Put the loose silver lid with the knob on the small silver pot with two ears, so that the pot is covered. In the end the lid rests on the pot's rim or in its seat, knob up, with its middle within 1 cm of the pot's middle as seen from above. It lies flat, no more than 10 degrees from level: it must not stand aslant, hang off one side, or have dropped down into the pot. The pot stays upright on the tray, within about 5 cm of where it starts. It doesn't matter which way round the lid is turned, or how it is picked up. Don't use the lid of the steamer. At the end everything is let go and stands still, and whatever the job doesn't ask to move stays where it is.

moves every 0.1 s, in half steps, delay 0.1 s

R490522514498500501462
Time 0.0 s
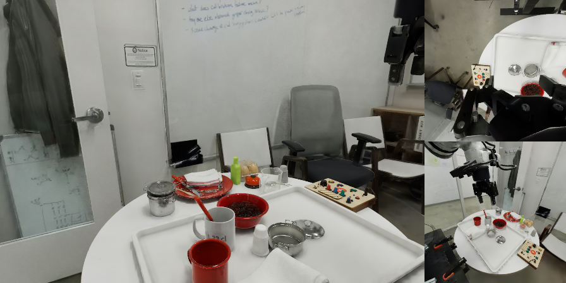C514 R596506374512598517416519449084e627402258

R480546529497500503462
R463580551495500504464
R450608568493502504473
R439632581489502505482
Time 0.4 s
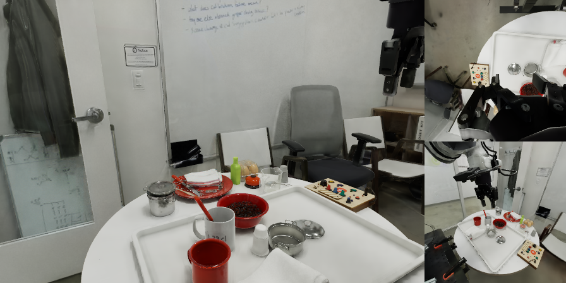C514 R593512377510598517417518448060e625400265

R432646592487504506490
R431656596487504506500
R430662599487504506500
R434666598487504506500
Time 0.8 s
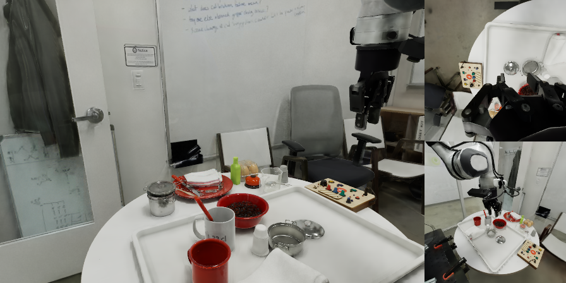C514 R586532387508599513416513447046e616401289

R435668595487504506500
R438670590489502505500
R438672586490502507500
R443676580490500507500
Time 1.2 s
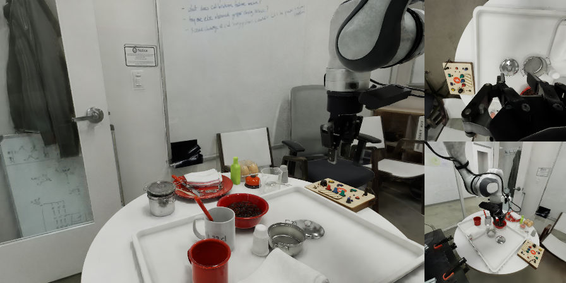C514 R578555397505600507415509448046e605410315

R448678577490500507500
R458664567490500509500
R466648561492500509500
R475616549494500508500
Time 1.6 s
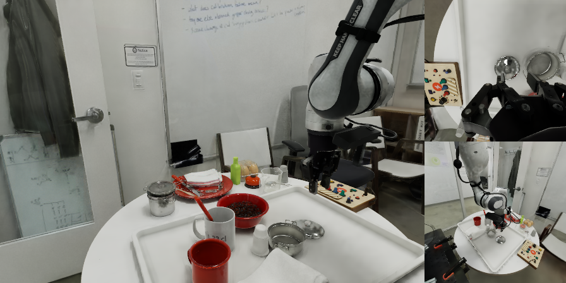C514 R572580404504600502415504448046e598427334

R481588541496500507500
R483552532498498507500
R487524525
R489506520
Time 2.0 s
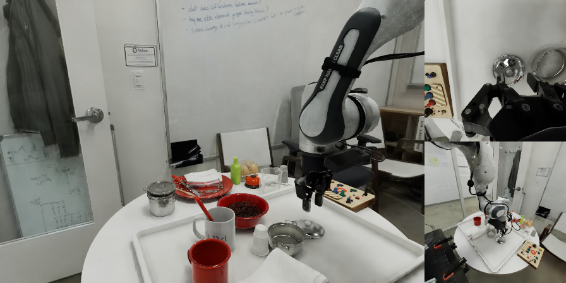C514 R570593408502600500415502448046e596438343

R490498516
R493498512
R495498510
R496500507
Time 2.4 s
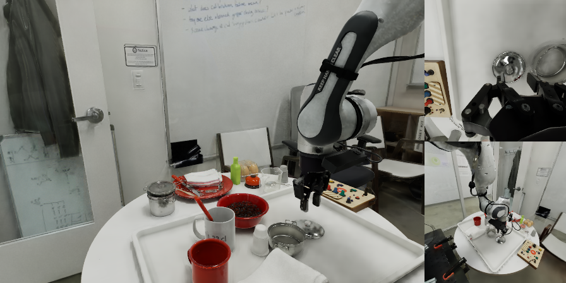C514 R569593410501600500415501447046e596439344

R499502504
hold
hold
hold
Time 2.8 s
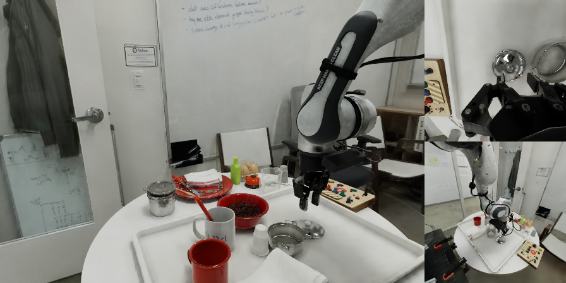C514 R569594410500600500415500447046e597440344

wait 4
R502518499
R504538501
R503556503
R504568505
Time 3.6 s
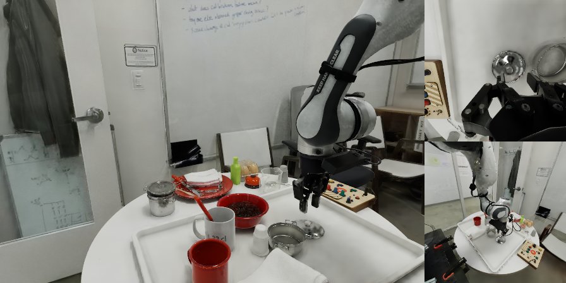C514 R569596410500600499415499447046e597442345

R503564510
R504558511
R504542513
R504530513
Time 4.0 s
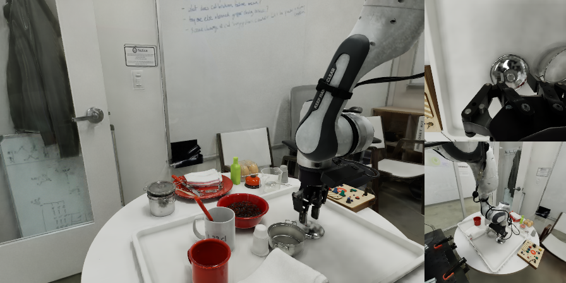C514 R569605409500600498415499448046e596448348

R504516513
R504508511
R505504511
R505502509
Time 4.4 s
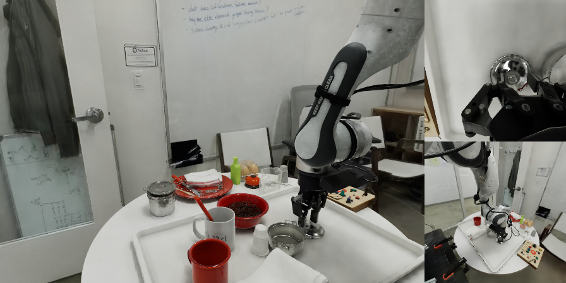C514 R569607410499600498415499448046e596451349

R506502506
R503502503
hold
hold
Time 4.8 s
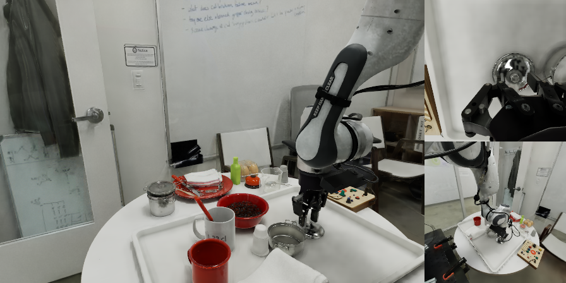C514 R569608411499600500415499448046e596451349

hold
hold
R499498498501500498460
R499498498499500498460
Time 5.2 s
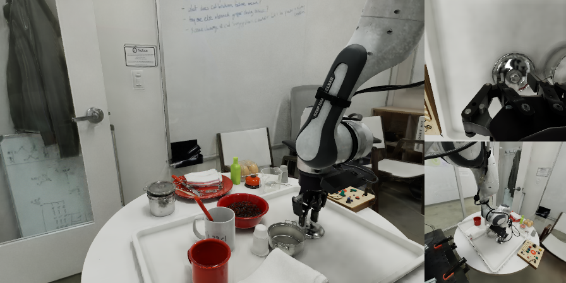C514 R569608411499600500415499448045e596451349

R499498498499500498460
R499498498500502500465
R502498499500502500474
R502498499500502500482
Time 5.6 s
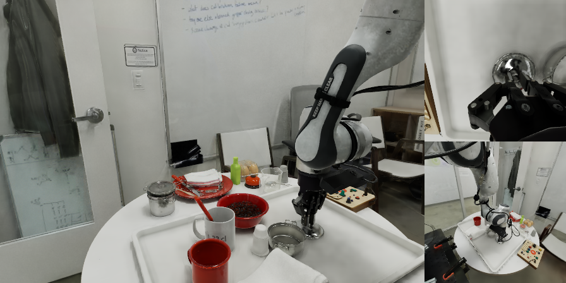C514 R569608411500600500415500447017e595451349

R502498499500502500484
R502498499500502500484
R502498499500502500484
hold
hold
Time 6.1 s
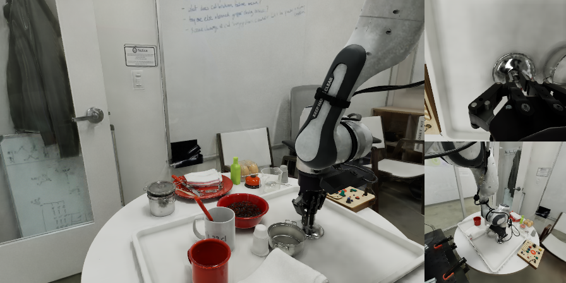C514 R569608411500600500415500447016e595451349

hold
hold
R507482504
R513466509
R518438511
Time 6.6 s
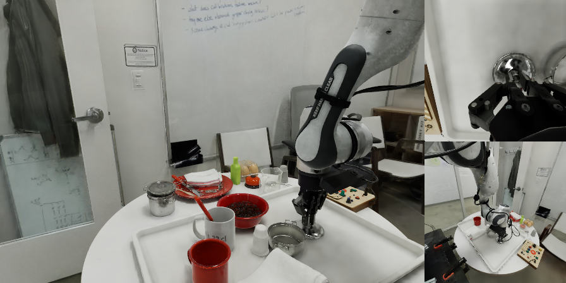C514 R569607411500600500415500448016e595450349

R520414511
R505394488
R488380466496496499490
R453402435494496500490
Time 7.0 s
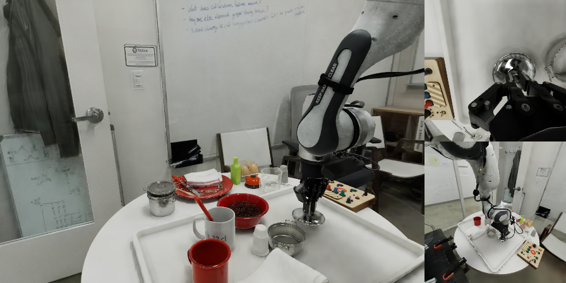C514 R571598415500600503414501449016e597445347

R427428412493496498490
R414462397493498498490
R410486396493498498490
R424500408
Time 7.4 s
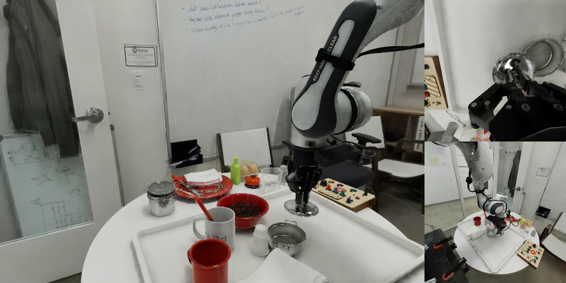C514 R561589406499600502415500448016e594436340

R435504426
R454502447
R465500461
R480496477
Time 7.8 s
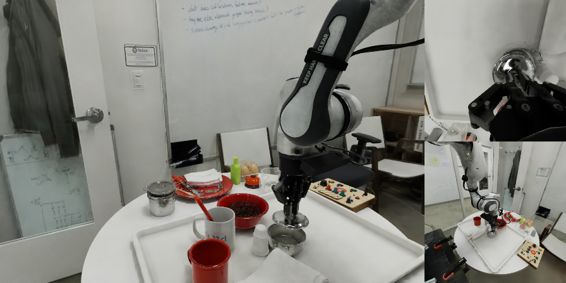C514 R550590395500600500415500448016e588435337

R490496486
R497494490
R498494494
R498494494
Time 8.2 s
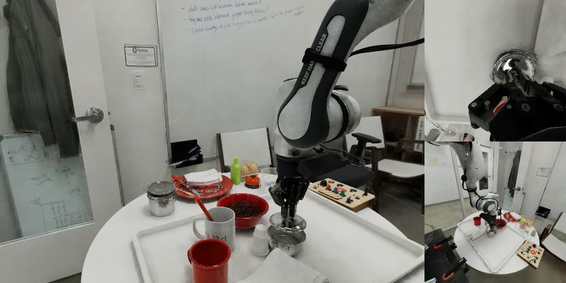C514 R549590394500600500415500448016e587435336

R498494494
R498494494
R498494494
R498494494
R499496496
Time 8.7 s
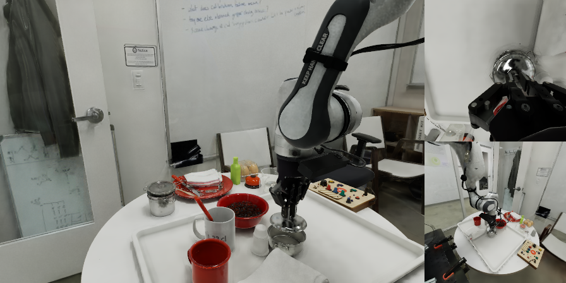C514 R549590394500600500415500448016e587434336

R497498497
hold
hold
hold
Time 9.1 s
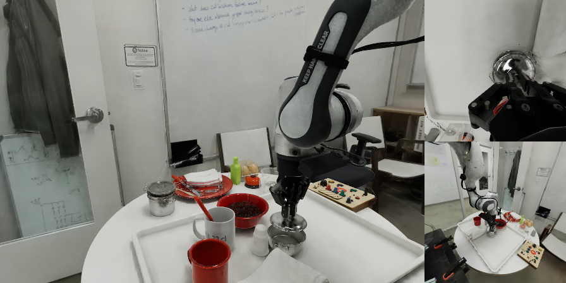C514 R549589393500600500415500447016e587434336

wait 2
R498516501
R498528501
R498538501
R498544501
R497546503
R495538506
R493534511
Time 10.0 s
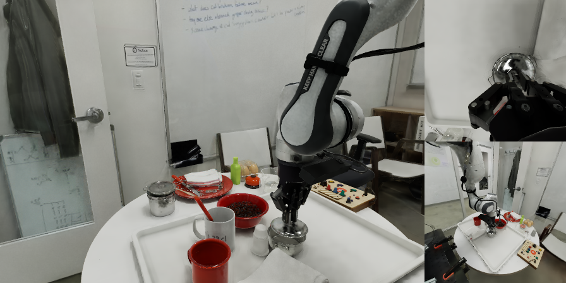C514 R549593391500600499415500448016e586436337

R491532513
R492534515
R494536514
R494532514
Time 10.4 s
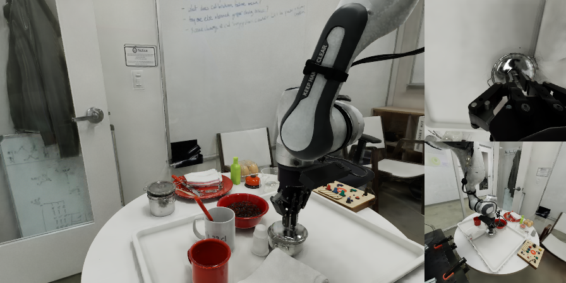C514 R549595391500600499415499448016e586438338

R494526514
R494522514
R494518514
R495516512
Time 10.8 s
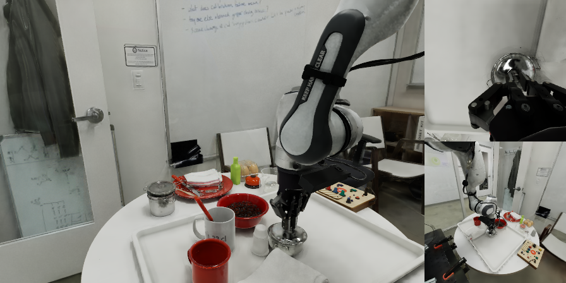C514 R549597392500600499415499448016e585439339

R499512509
R500508506
R502506499
hold
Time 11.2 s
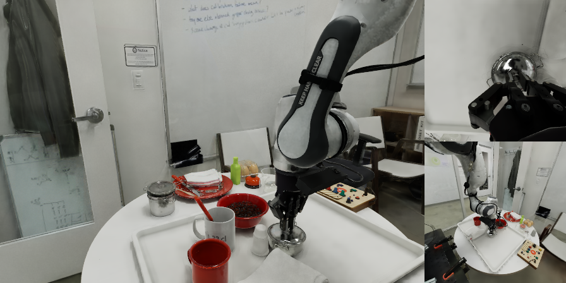C514 R548599393500600500415500448016e584441340

hold
hold
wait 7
R501498498500500500530
R501496498500500500530
